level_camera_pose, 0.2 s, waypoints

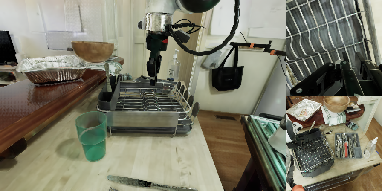R 46 164 492, 1 100 4, -29 4 -96, 16. Camera 374, 2 42 91, 100 -4 0
R511541373501600504471504404016

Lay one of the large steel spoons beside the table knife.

R511542394497600502470501405016
